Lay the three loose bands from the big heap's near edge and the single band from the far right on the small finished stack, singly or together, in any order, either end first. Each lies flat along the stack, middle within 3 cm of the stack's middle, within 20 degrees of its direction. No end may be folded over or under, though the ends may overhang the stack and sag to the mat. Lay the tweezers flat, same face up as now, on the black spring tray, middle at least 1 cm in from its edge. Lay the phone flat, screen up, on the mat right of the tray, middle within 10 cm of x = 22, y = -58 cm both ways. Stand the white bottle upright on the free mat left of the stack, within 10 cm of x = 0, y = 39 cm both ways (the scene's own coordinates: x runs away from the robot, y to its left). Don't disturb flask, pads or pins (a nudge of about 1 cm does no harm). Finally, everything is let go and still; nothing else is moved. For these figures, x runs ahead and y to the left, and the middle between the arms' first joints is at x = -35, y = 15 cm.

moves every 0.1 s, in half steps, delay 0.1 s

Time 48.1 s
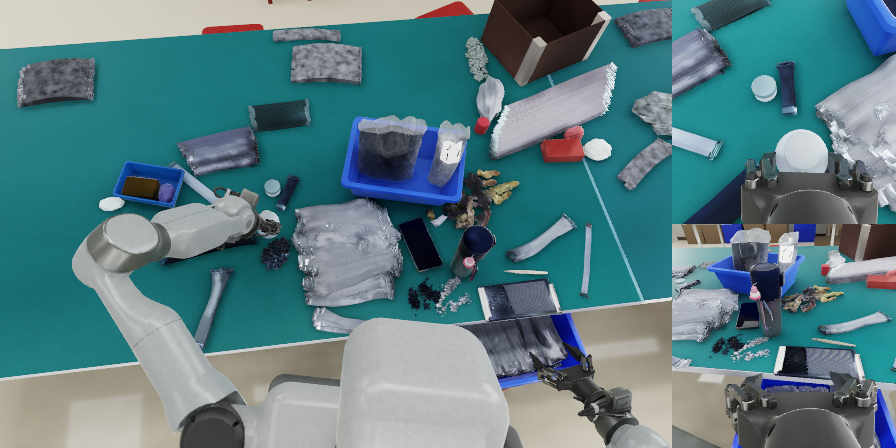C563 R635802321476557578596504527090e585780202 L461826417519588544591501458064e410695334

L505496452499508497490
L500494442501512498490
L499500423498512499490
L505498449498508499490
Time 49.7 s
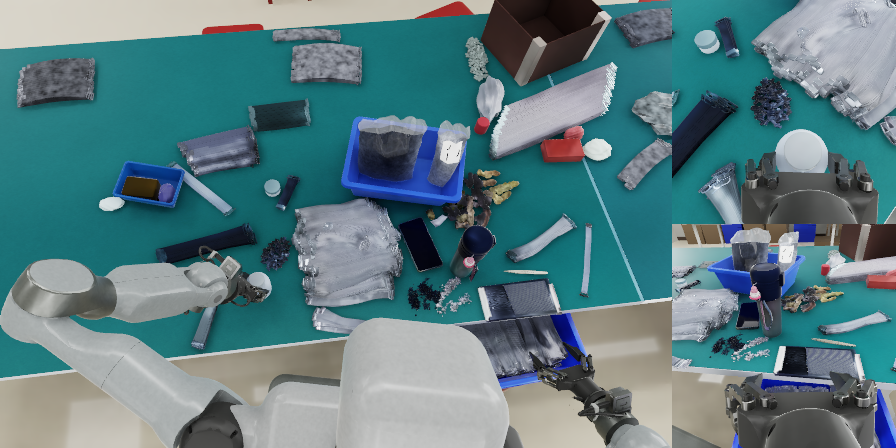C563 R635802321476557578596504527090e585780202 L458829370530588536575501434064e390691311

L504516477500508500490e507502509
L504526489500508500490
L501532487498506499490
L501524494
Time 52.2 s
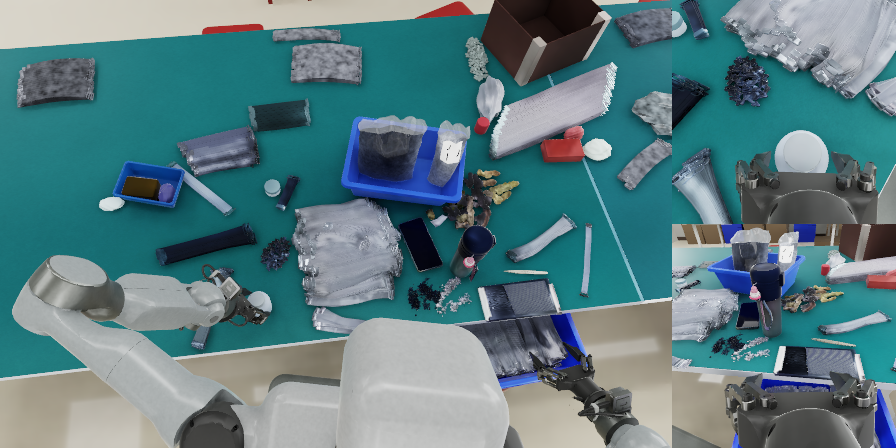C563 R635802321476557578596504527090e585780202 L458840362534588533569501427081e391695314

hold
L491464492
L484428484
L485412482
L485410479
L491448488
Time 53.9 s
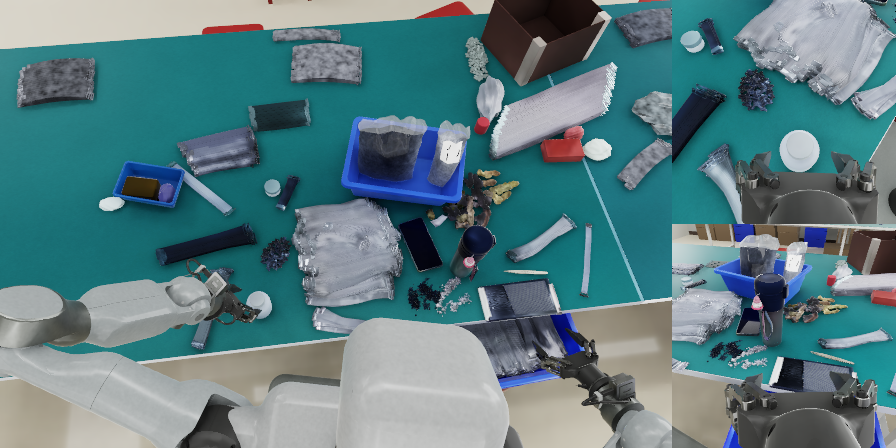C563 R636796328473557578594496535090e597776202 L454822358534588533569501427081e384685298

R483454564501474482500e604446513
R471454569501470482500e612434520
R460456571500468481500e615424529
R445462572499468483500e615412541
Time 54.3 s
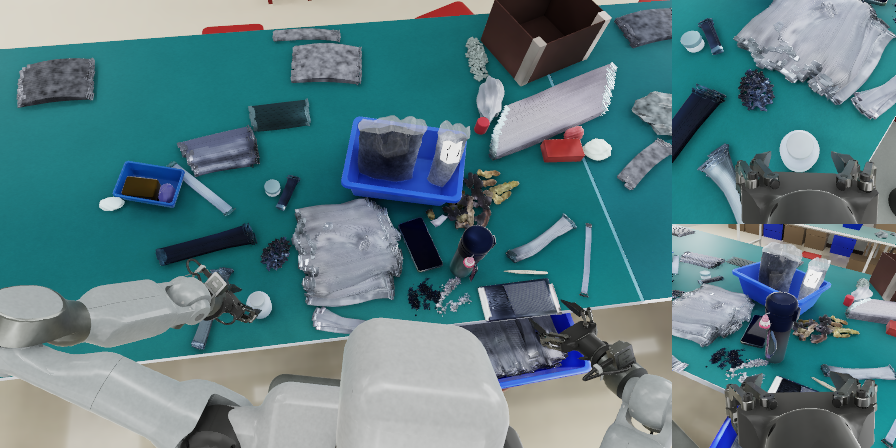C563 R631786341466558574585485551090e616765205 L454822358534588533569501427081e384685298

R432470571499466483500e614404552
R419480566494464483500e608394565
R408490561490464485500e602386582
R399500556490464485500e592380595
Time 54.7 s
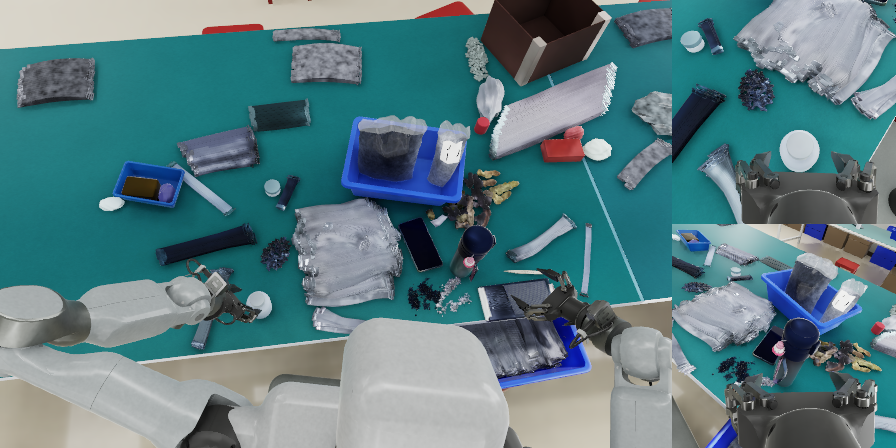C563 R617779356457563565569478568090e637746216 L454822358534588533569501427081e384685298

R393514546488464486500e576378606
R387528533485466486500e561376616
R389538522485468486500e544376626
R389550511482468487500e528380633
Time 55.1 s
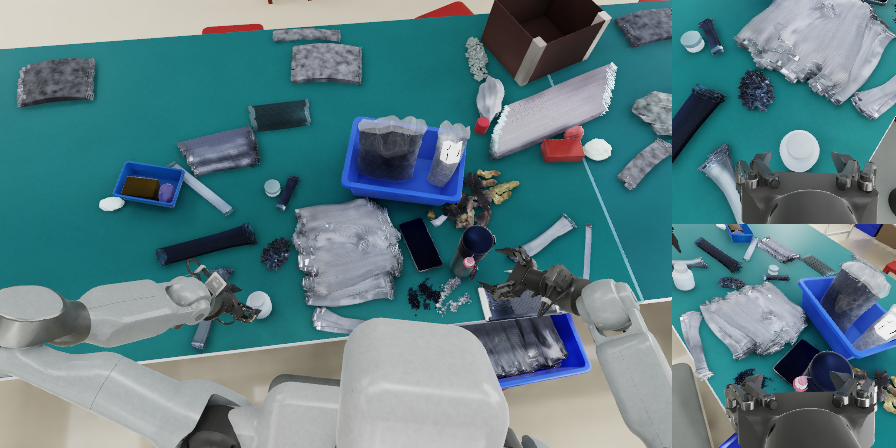C563 R595781365449570549551478583090e651723237 L454822358534588533569501427081e384685298

R392560498480470486500e509388641
R398566491480474486500e491394644
R410568483481476484500e476400642
R419570480481478484500e461412640
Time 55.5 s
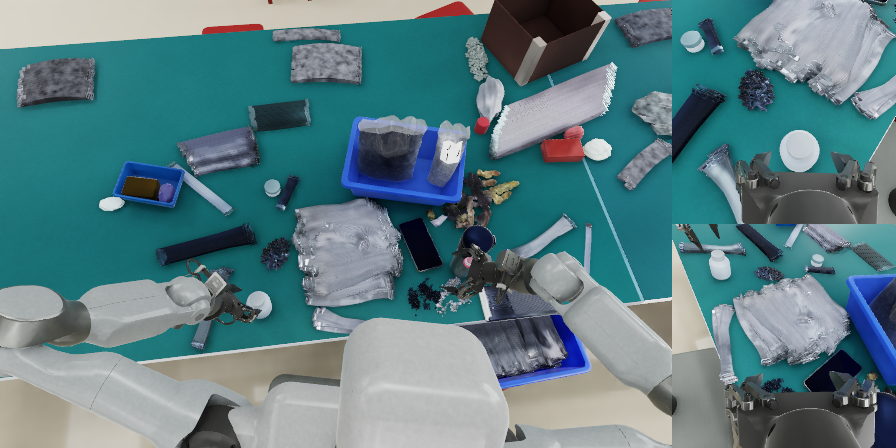C563 R574792366447579531533486593090e652702263 L454822358534588533569501427081e384685298

R428576469480480483500e448422634
R438576463482482483500e439434626
R448574462485484482500e430444617
R458570461485486482500e428454606
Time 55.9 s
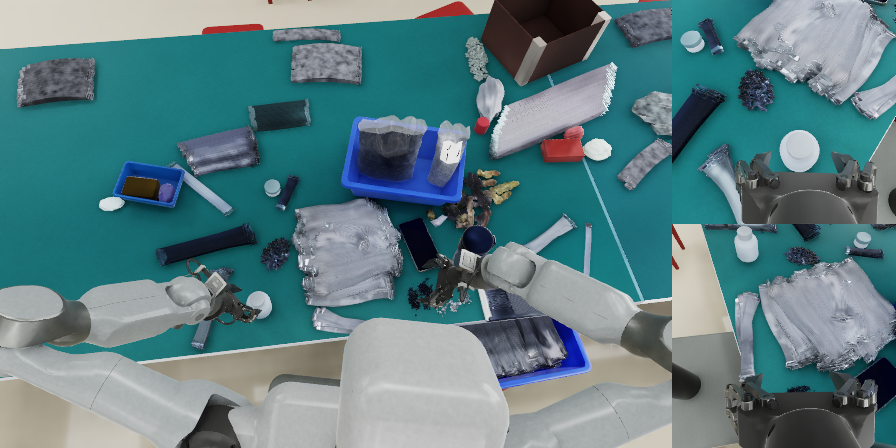C563 R560806361452587515522495597090e643687288 L454822358534588533569501427081e384685298

R466564463487488483500e425464595
R475558469490490485500e428472581
R482552471492490486500e433478569
R488544474494492487500e441484556
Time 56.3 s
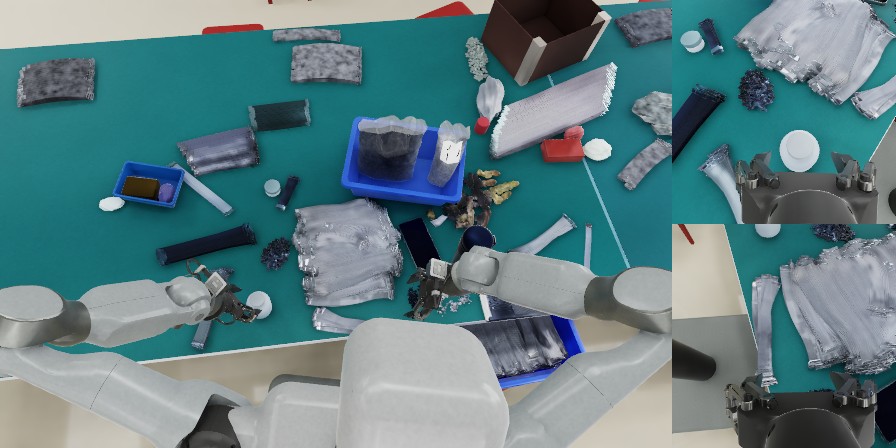C563 R553817354461592505515500599090e630680305 L454822358534588533569501427081e384685298

R492534479494494490500e451488543
R496524484495496492500e463492531
R500516493e477496519
R501508498e490498508
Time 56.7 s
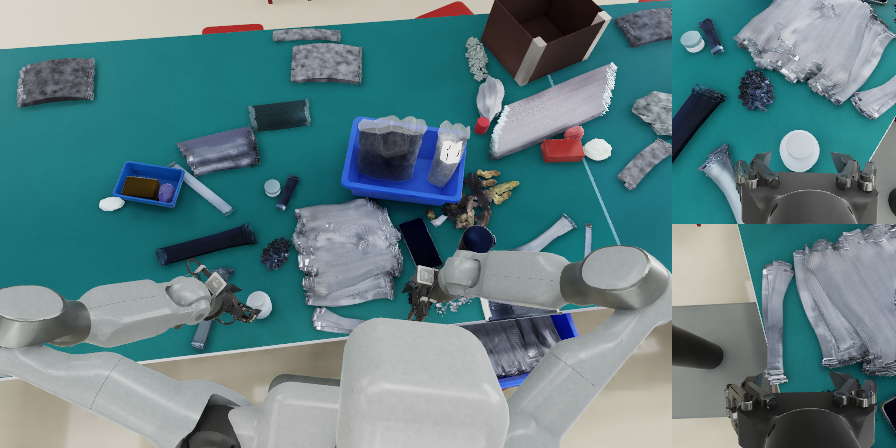C563 R552823351466594501512503599090e621678313 L454822358534588533569501427081e384685298

hold
hold
hold
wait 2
R494506510501496498460 L523500504498516503460
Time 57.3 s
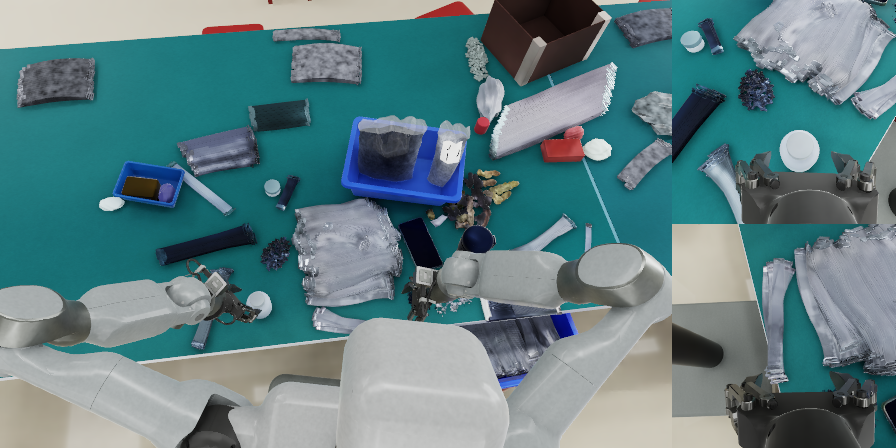C563 R552824350467594501511503599090e619678314 L454822358534588533569501427081e385685299

R487512522500492496460 L546500509495530509460
R480516525500490496460 L555498517497536510460
R479516527499490497460 L554500516497536510469
R481516524499490497471 L552502515496536511481
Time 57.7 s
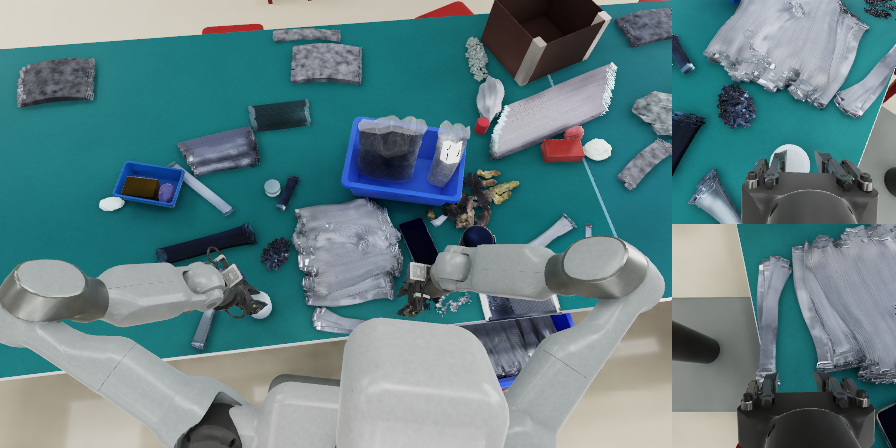C563 R550826355469595500507503600043e615679319 L463822359535591523552501415034e392682310

R481516528500492496484 L554502516498536511492
R480516525500490496500 L554502516498536511500
R482516526500490496500 L551504512497536510500
R483518525500492496500 L547508514497536510500
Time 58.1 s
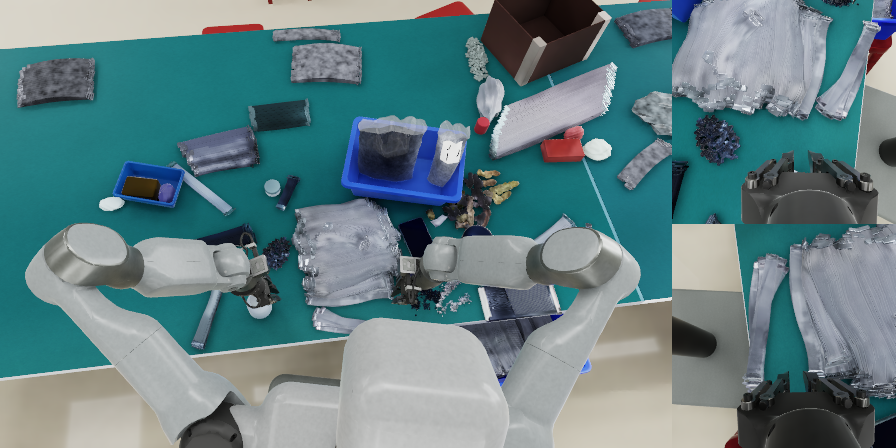C563 R547830360472596498501503600021e609682324 L474823360532594511528502404021e406678324

R481520524499492497500 L543512514497534510500
R484520519 L550526514498530508500
R488518516 L556538512499526506500
R490516513 L550538509499522506500
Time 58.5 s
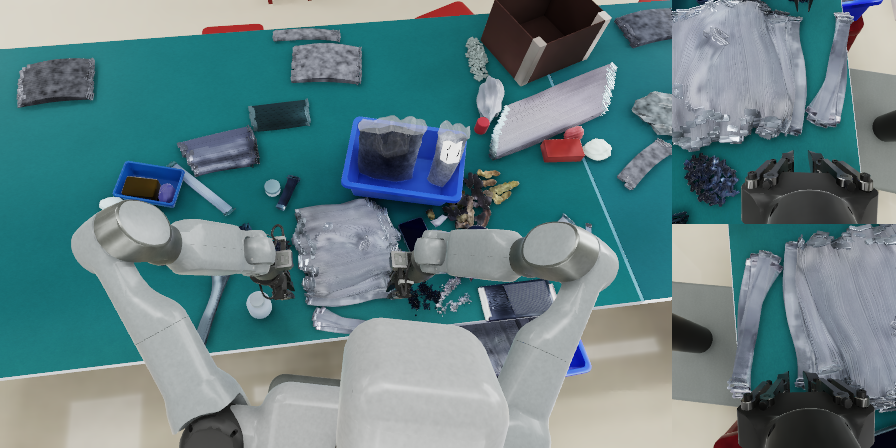C563 R544834364474596497497503600021e604685328 L484827362528596502505501400021e420679335

R492512509 L537536508500518504500
R493510508 L529534506501514503500
R493508503 L522530502501510503500
R493506503 L520522502502508501500
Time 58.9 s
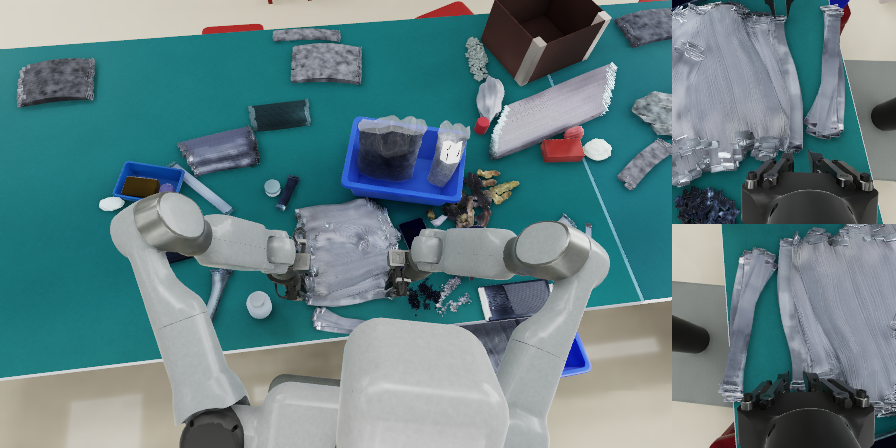C563 R544836366474596496497503600021e602688330 L491834362524597498493500400021e430684342

R495504504 L514518504500506500500
R495502504 L512516503500504500500
R495502501 L512512503500504500500
R495502501e510510499 L512510500500504500500
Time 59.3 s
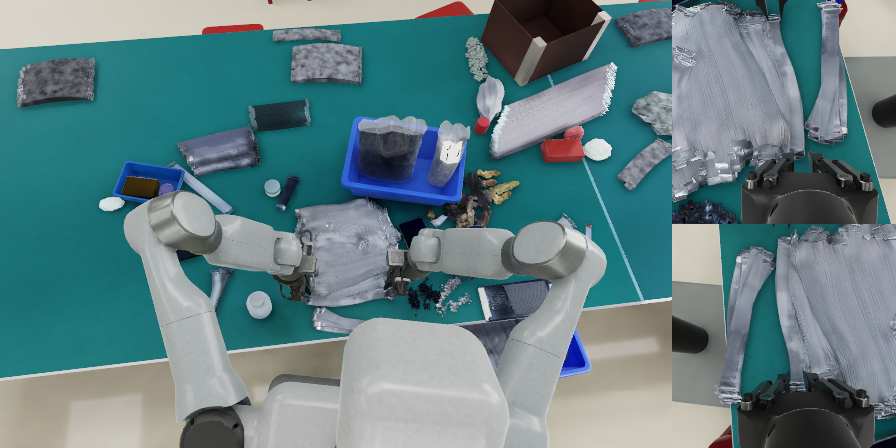C563 R543837367474596496497503600021e602689330 L493837362524597497489500401021e434686344

R496502500e511510497 L511510502502504501500
R497502501 L511510502
L509510501500504500500
R498500503 L506508501
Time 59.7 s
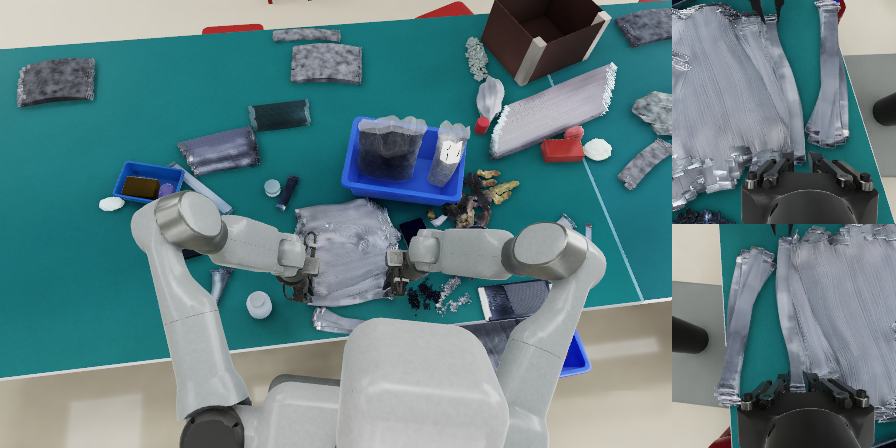C563 R543838367474596496497503600021e602690330 L495839362523597497486500401021e436688345

L506504501
L504500500
L504500500
L504500500
L504500500
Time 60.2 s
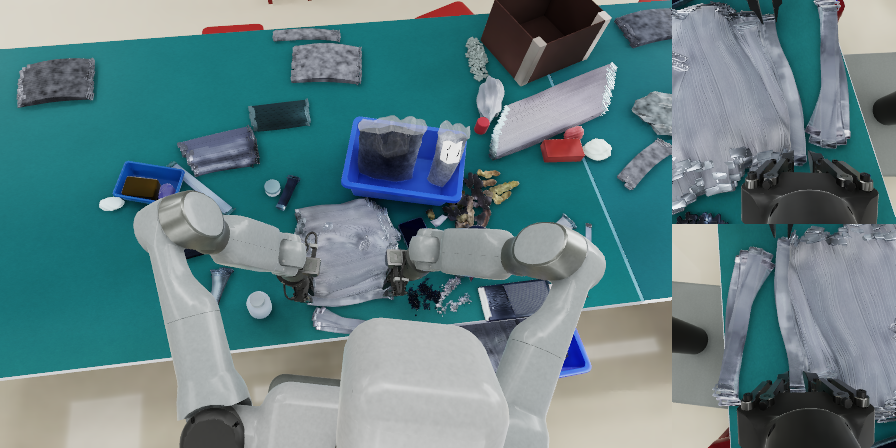C563 R542838368474596496497503600021e602691330 L495840363523597497486500401021e437688346

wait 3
R504504498 L501504498
R505506496 L502508497
R506508494 L504510498
R503508495 L503506499
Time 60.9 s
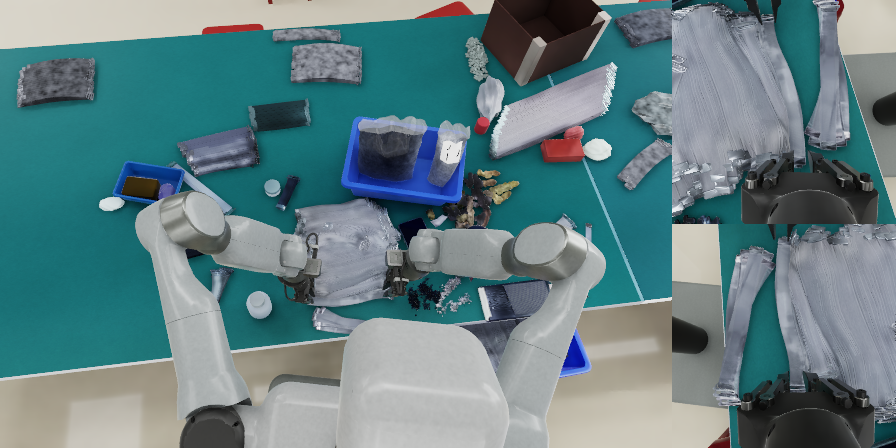C563 R543839367474596496497503600021e602691330 L496841362523597497485500401021e437689346

R503510495 L502508501
R502512497 L499510502
R504514498 L500510500
R503510499 L499506502
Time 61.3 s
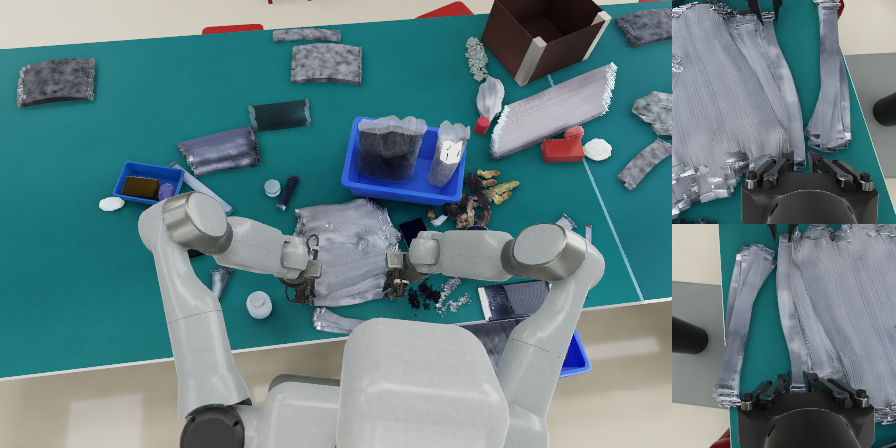C563 R543840367473596496497503600021e603692331 L496843362523597497485500401021e438691346

R503510499 L499508502
R502510501 L499510502
R500510500 L500508500
R500510500 L499508502
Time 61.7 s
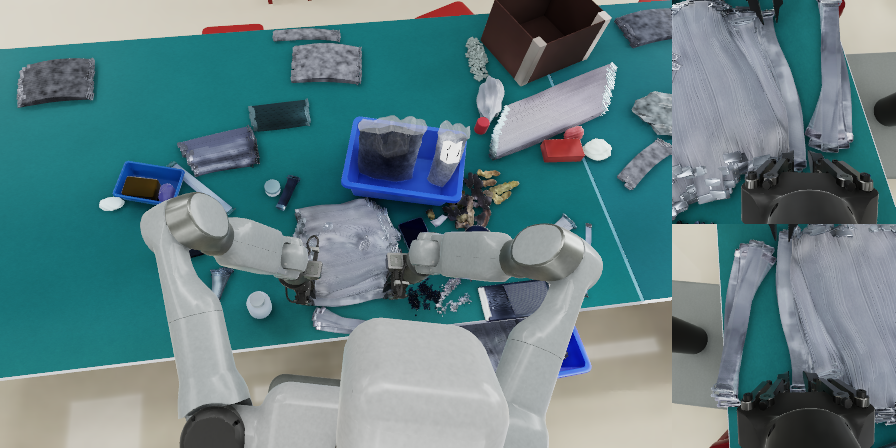C563 R543842367473596496497503600021e603694331 L496844362523597497486500401021e438692347

R500510500e507512500 L499510502
R502508501e508510498 L499508502
R500508500 L499508502
R500510500 L499508502
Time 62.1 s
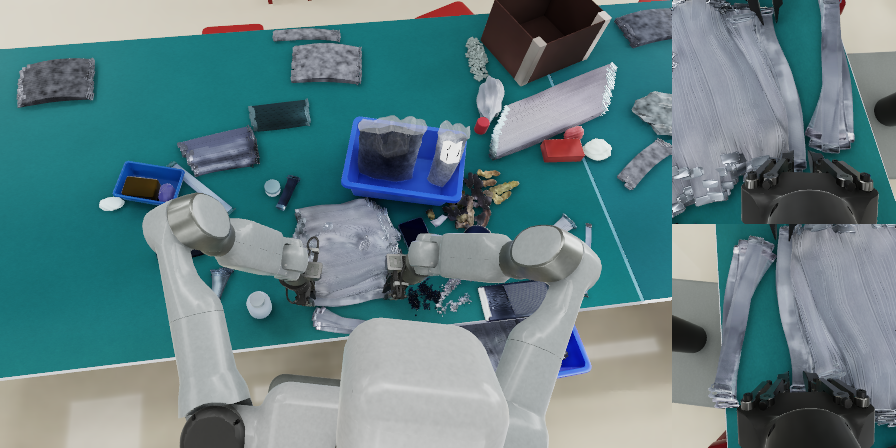C563 R543844367474596496497503600021e603695331 L496846362523597497486500401021e439693347

R500500500 L500500500
R500500500 L500500500
hold
hold
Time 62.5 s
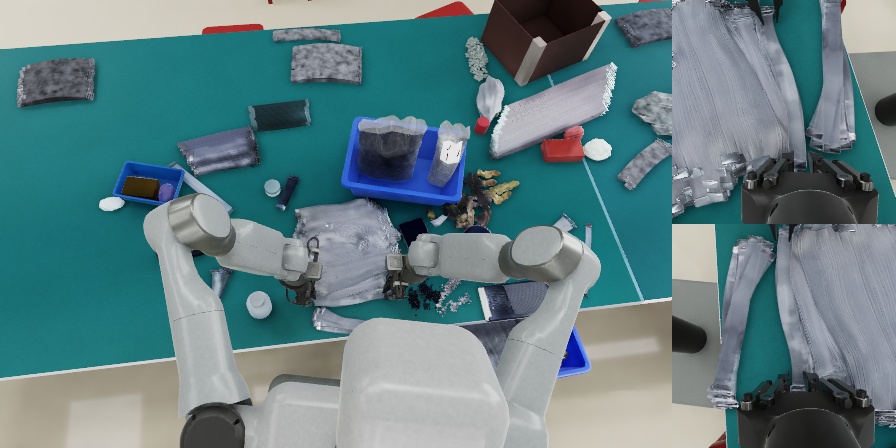C563 R543844367474596496497503600021e603696331 L496846362523597497486500401021e439694347

hold
hold
hold
hold
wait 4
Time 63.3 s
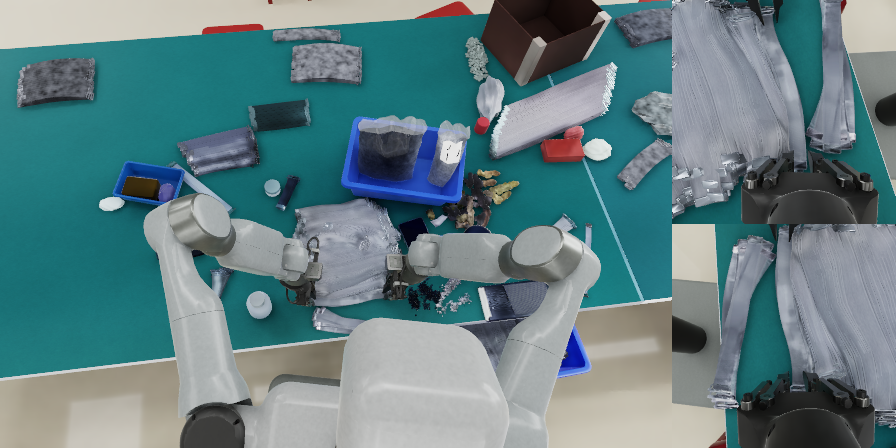C563 R543844367474596496497503600021e603696331 L496846362523597497486500401021e439694347

hold
hold
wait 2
R500500500500500500480 L500500500500500500479
R500500500500500500480 L500500500500500500479
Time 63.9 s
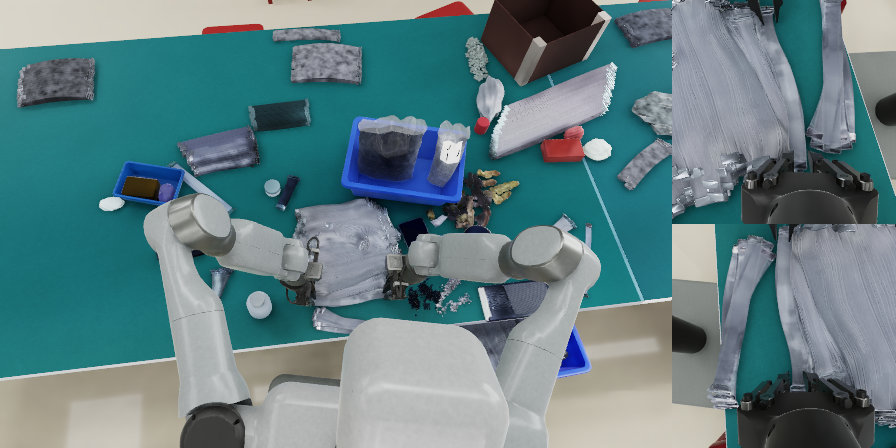C563 R543844367474596496497503600018e603696331 L496846362523597497485500401016e439694347

R500500500500500500486 L500500500500500500489
R502502497498500499491 L500500500500500500491
R502502497498500499491 L500500500500500500491
R501502498500500500491 L500500500500500500491
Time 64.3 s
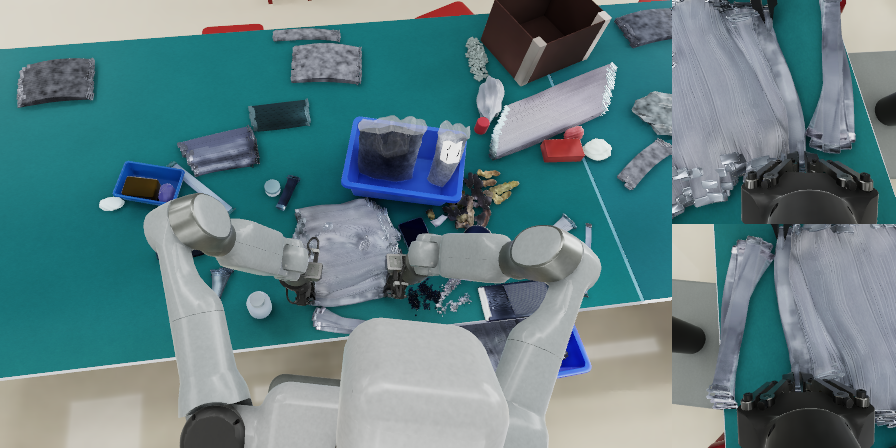C563 R543844367473596497497503600010e603696331 L496846362523597497485500401010e439694347

hold
hold
hold
hold
R500470496 L501470498
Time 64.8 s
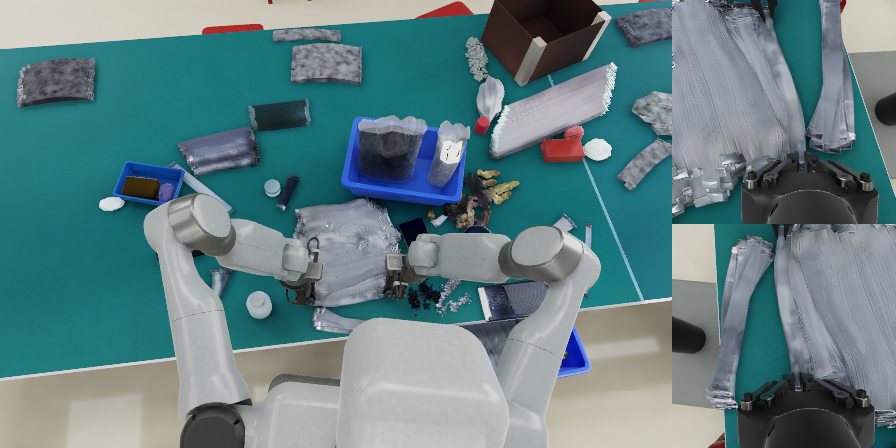C563 R543844367474596497497503600010e603695331 L496846362523597497485500401010e439693347

R501440494 L500440496
R501432479 L502436473
R504442463 L504448451
R501466470 L503474460
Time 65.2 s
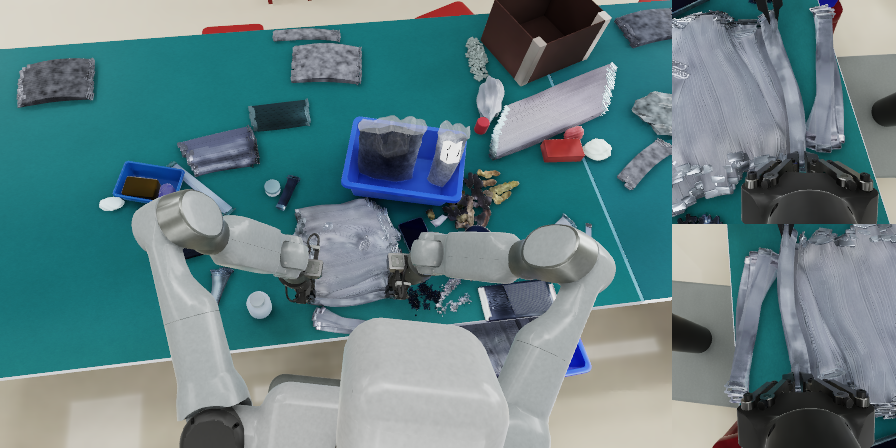C563 R543835363474596496497503600010e606689328 L496836359523597498485501401010e437686345

R503484495 L501490487
R500494507
R501496505
R501496505
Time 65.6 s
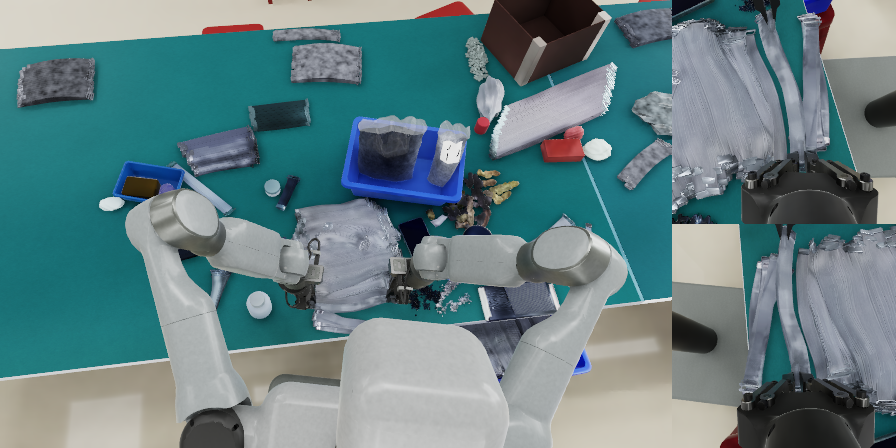C563 R543833360474596496497503600010e608686326 L497834356523597497485500401010e435683344

R501496505
R500498504
hold
hold
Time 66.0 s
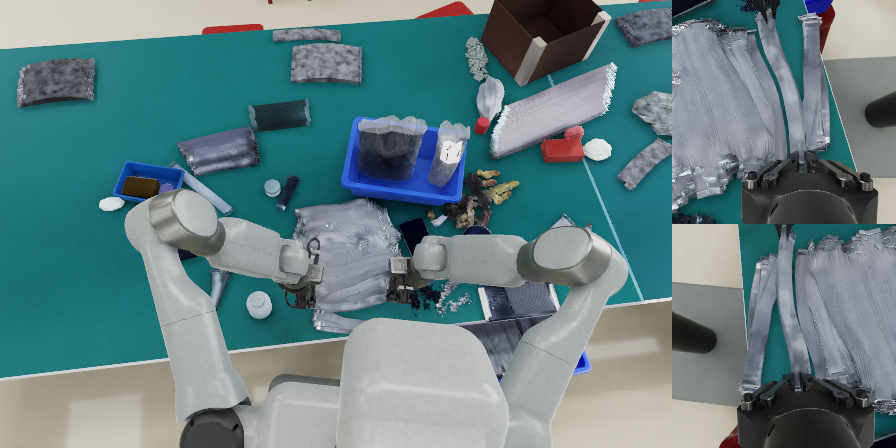C563 R543832360474596496497503600010e608686326 L497834356523597497485500401010e435683343

hold
R501500475500512500491 L500502493500512500491
R502500445500526500491 L501502487500526500491
R503500425497530501491 L503502483499530502491
R502498431497526501491 L503502488499526502491
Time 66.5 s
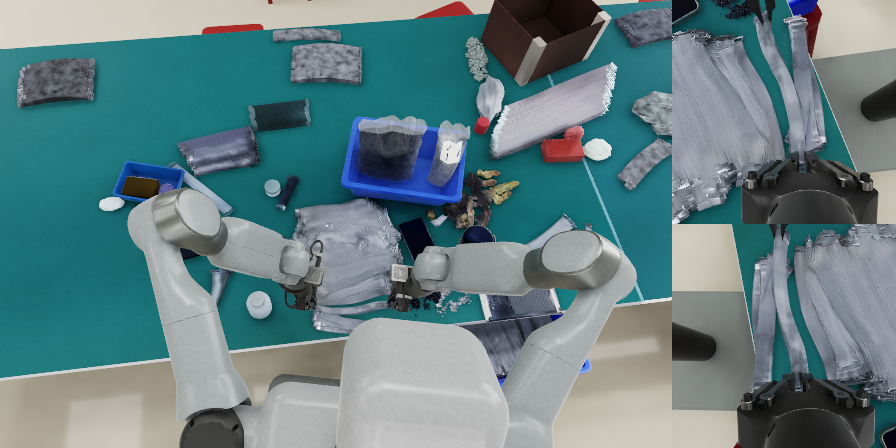C563 R544832354474597500509502600010e611686324 L497834353523597494474500404010e437683344

R499498455499516502491e510492492 L502502497500516500491
R498504464499514502491e498492499 L501508498500514500491
R503512467498514499491 L505512499500516500491
R500514465498510499491 L505514496500514500491
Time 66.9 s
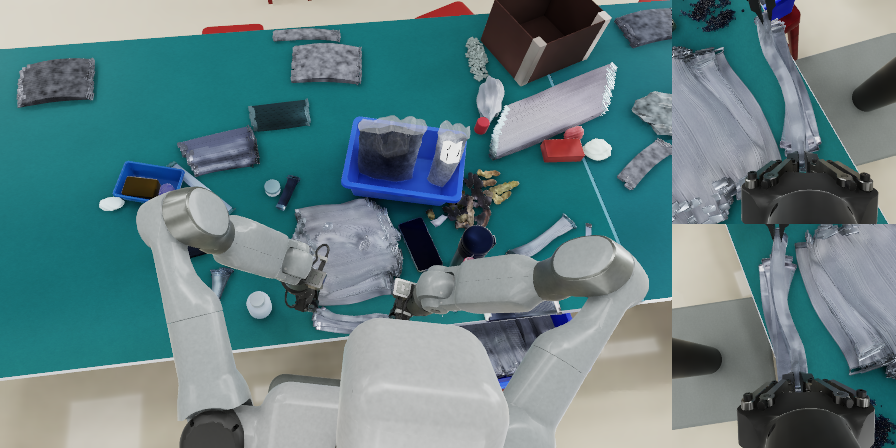C563 R544833346473596504523503597010e615686321 L498835352522597491461500408010e440683345

R499518478 L501518498500506500491e494522506
R498520487e483502513 L500520500e488526504
R499518495e476498516 L500518500
R504516498 L502514501
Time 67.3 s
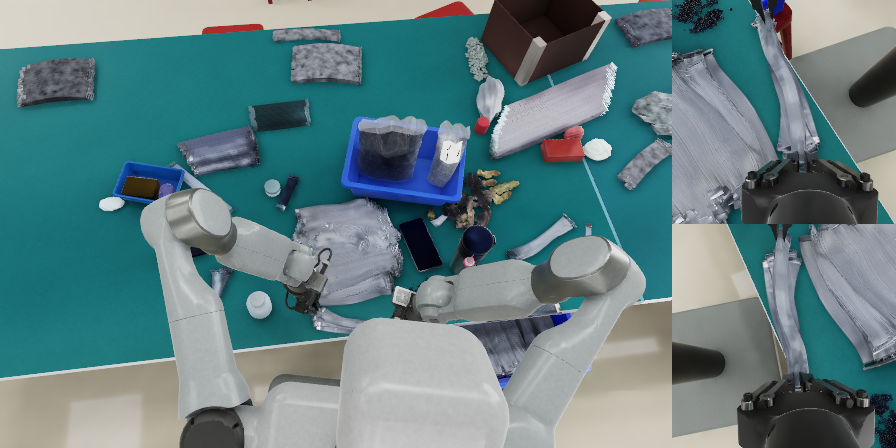C563 R544836342473596504527503596010e615688322 L498838351521597490457500410010e440686346

R501514498 L502512501
R501514498 L502512501
R501514498 L502512501
R500514500 L502512501e492518502
